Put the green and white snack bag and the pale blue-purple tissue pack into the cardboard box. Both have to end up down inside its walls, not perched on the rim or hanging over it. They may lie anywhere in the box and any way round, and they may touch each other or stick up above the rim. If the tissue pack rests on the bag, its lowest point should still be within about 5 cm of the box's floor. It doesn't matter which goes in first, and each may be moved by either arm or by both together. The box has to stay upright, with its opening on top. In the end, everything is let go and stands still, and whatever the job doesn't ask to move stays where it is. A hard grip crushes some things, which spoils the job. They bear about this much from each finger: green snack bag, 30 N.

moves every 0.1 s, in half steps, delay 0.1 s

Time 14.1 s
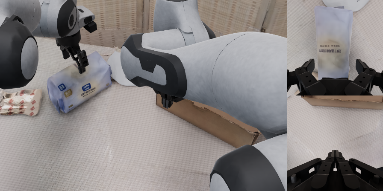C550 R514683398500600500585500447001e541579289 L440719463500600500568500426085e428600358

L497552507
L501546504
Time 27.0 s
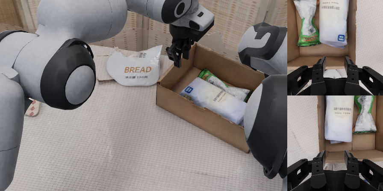C550 R583693411486598511560500580052e553582302 L527692452507600496440500420052e452611360

R505424481500500500537 L493424491498500498537
R502444488498500500528 L493446493498502498529
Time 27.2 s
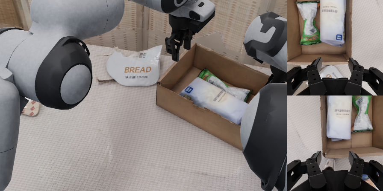C550 R583685409486598511560500580070e551580298 L526685451507600495440501420069e451608359

R503460492500500500519 L493462495498502500520
R502484498500500502510 L499486496498500500512
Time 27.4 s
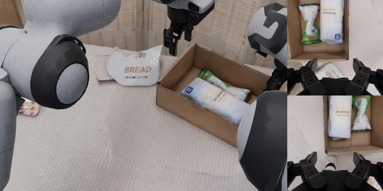C550 R583682408486599510560500580084e550580297 L526682451507600495440500420083e450608358

R502494502 L501496496
hold
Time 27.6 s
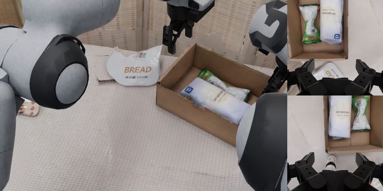C550 R583682408486598510560500580085e550580297 L526682451507600495440500420085e450607358

hold
hold
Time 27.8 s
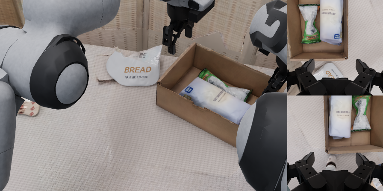C550 R583682408486598511560500580085e550580297 L526682451507600495440500420085e450607358

hold
hold
hold
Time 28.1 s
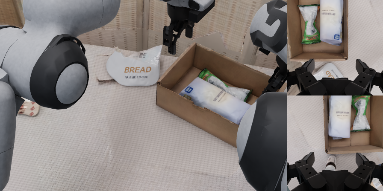C550 R583682408486598511560500580085e550580297 L526682451507600495440500420085e450607358

hold
hold
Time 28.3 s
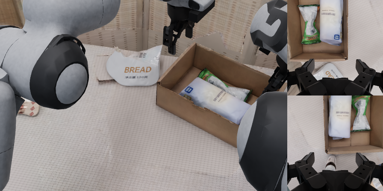C550 R583682408486598511560500580085e550580297 L526682451507600495440500420085e450607358

hold
hold
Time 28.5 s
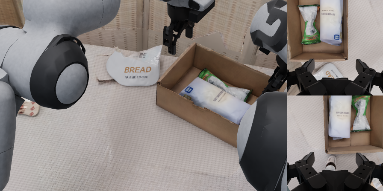C550 R583682408486598511560500580085e550580297 L526682451507600495440500420085e450607358

hold
hold
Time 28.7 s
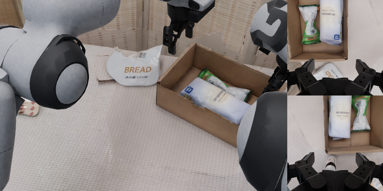C550 R583682408486598511560500580085e550580297 L526682451507600494440500420085e450607358

hold
hold
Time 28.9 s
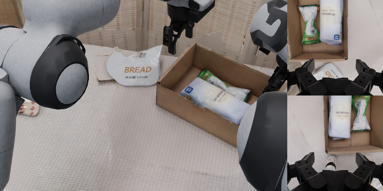C550 R583682408486598511560500580085e550580297 L526682451507600494440500420085e450608358

hold
hold
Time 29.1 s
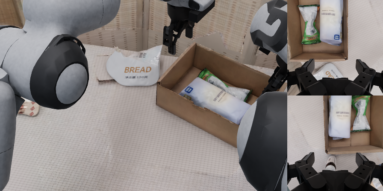C550 R583682408486598511560500580085e550580297 L526682451507600494440500420085e450608358

hold
hold
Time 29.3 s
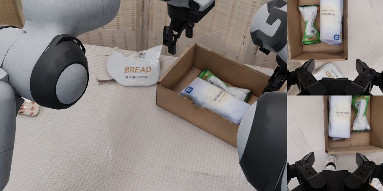C550 R583682408486598511560500580085e550580297 L526682451507600494440500420085e450608358

done
